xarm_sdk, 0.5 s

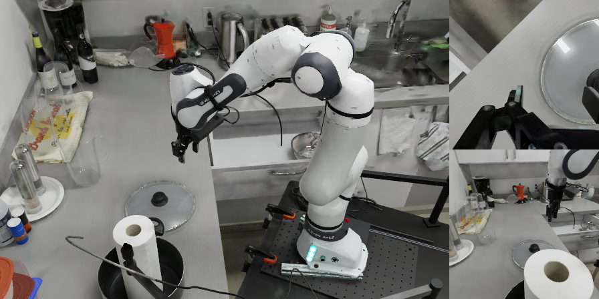R 497 -61 174, 0 0 -100, 22 98 0, 70. Camera -77 952 1165, 31 -71 -64, -92 -40 0
arm.set_servo_cartesian([496.9, -60.6, 173.6, -179.8, 0.1, 167.2])
arm.set_gripper_position(672)

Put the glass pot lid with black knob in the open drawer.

arm.set_servo_cartesian([543.0, 19.5, 169.8, -180.1, 0.1, 172.4])
arm.set_gripper_position(677)
